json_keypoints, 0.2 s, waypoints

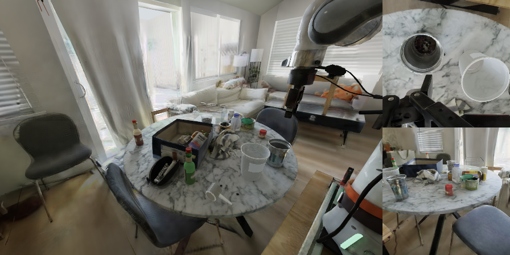R 268 -93 292, -4 8 -100, -15 98 9, 88. Camera 102 508 503, 72 -54 -44, -61 -79 -4
{"arm": {"points": [272.5, -102.8, 411.3, 276.3, -146.1, 287.1, 260.1, -39.6, 296.5]}}

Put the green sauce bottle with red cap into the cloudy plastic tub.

{"arm": {"points": [339.2, -65.9, 421.3, 343.0, -109.3, 297.1, 326.8, -2.8, 306.5]}}
